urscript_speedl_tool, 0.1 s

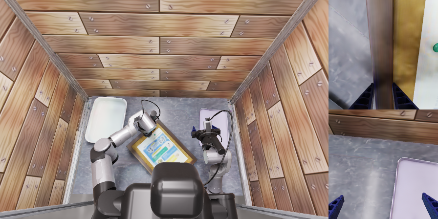R 257 1045 375, -9 58 81, 99 -3 13, 103. L -122 1197 377, -9 99 8, 68 12 -72, 26. Camera 1270, 2 91 42, 100 -2 0

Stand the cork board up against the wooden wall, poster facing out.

speedl(in_tool([0.000, 0.000, 0.000, 0.00, 0.00, 0.00]), a=5) # right
rq_move(0) # right
speedl(in_tool([0.141, -0.039, -0.098, 0.24, 0.11, 0.68]), a=5) # left
rq_move(255) # left
